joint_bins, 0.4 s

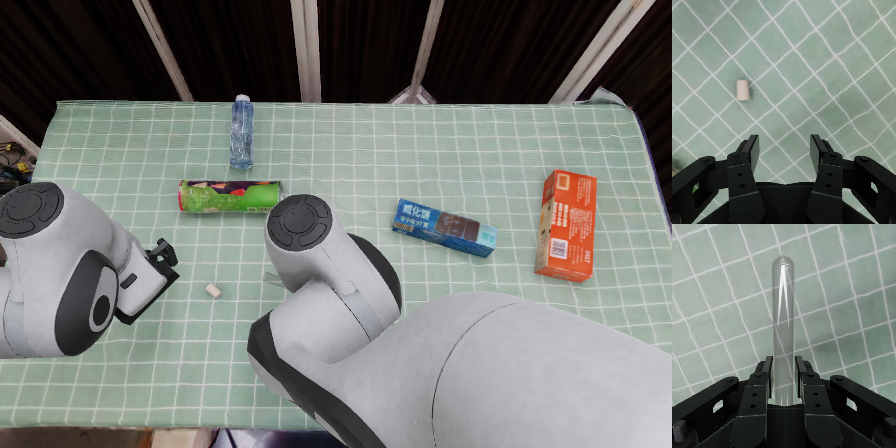R joints 7 10 27 -141 -10 149 103, 389 30 101, 0 -1 -100, -97 26 0, 19. L joints -6 -8 15 -159 5 151 86, 377 304 121, -1 1 -100, -80 60 1, 46. Camera 229 -13 834, 37 2 -93, 6 -100 0

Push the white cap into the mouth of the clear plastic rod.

116 108 126 108 147 132 63 0 122 143 122 132 120 138 124 141
